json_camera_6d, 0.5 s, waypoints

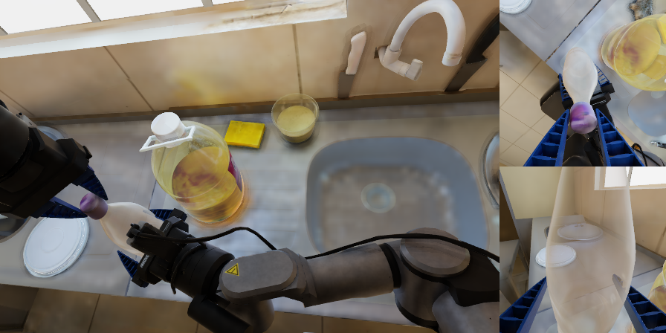R -227 134 610, -82 -22 53, 44 -83 34, 86. L -242 58 464, 21 46 86, 73 -66 18, 34. Camera 706, -21 -47 -86
{"right": {"position": [-0.227, 0.134, 0.610], "rotation": [-0.364, -0.510, -0.780, 0.437, -0.832, 0.340], "gripper": 0.086}, "left": {"position": [-0.242, 0.058, 0.464], "rotation": [-0.650, -0.595, 0.472, 0.731, -0.659, 0.176], "gripper": 0.034}}

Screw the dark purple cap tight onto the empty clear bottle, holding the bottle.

{"right": {"position": [-0.228, 0.136, 0.608], "rotation": [-0.368, -0.510, -0.777, 0.432, -0.834, 0.343], "gripper": 0.101}, "left": {"position": [-0.240, 0.059, 0.466], "rotation": [-0.644, -0.595, 0.481, 0.734, -0.657, 0.170], "gripper": 0.060}}
